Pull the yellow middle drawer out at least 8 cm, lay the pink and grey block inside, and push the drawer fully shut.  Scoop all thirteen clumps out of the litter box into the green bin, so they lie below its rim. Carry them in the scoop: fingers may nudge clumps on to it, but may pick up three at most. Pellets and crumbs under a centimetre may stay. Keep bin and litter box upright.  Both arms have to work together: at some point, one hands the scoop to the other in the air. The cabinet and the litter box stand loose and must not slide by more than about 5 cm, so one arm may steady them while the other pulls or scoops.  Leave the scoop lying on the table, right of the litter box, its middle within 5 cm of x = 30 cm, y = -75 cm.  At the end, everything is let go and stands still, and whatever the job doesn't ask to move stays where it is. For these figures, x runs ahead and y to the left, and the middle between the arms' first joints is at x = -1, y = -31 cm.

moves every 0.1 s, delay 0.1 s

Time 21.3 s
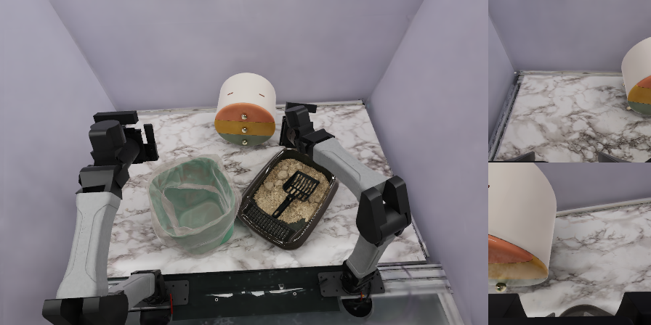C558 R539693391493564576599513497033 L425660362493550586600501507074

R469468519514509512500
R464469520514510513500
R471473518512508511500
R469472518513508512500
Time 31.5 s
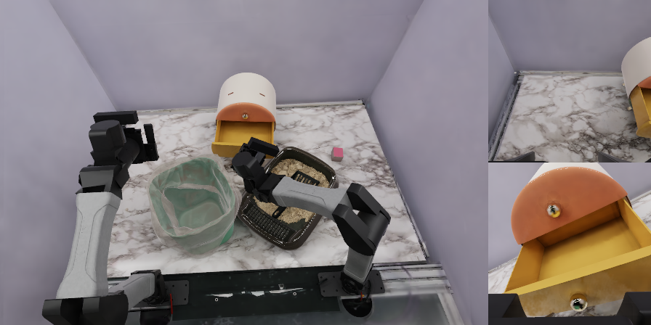C558 R499695373487536592588547494034 L425660362493550587600501507074

R529459489498502499524
R539468496496501498524
R535483497496500497513
R540495501494500496500
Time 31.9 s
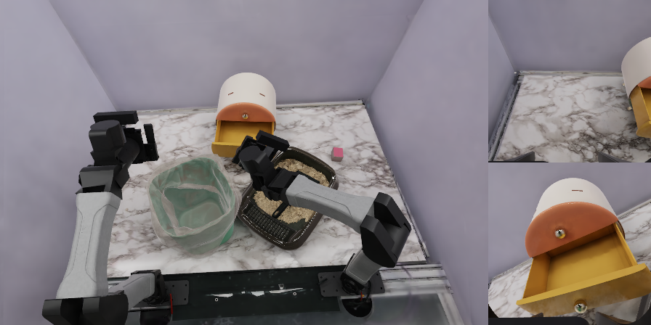C558 R506682370488536593587548493059 L425660362493550587600501507074

R540504501493498495500
R544509500492496494500
R535509498493496494500
R534509497493496495500
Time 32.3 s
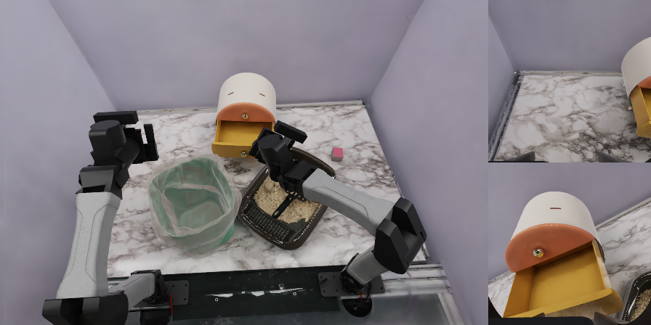C558 R519680374491540591588546488057 L425660362493550587600501507074

R534509498492495495500
R540510498491494495500
R534508497493496495500
R533510496492495495500
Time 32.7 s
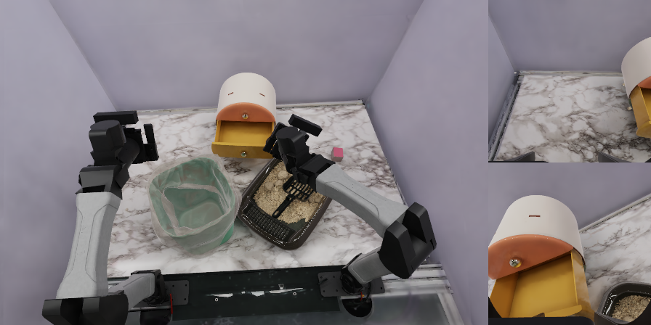C558 R530680377492545589589543486057 L425660362493550587600501507074

R532513495491494494500
R539516496489493494500
R532513496491495495500
R530512495491494495500
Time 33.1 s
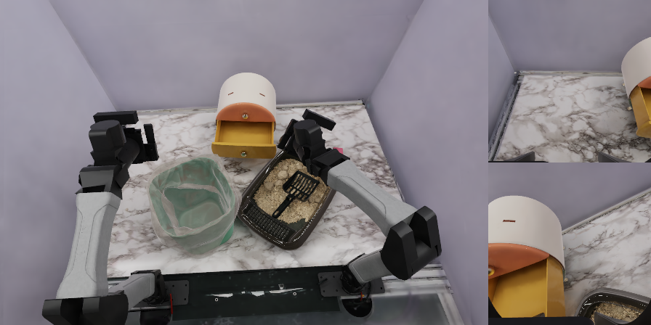C558 R542683379493552585591539484057 L425660362493550587600501507074

R529511495490493494500
R535512498489493494500
R542512502487495493500
R540516504486494493500
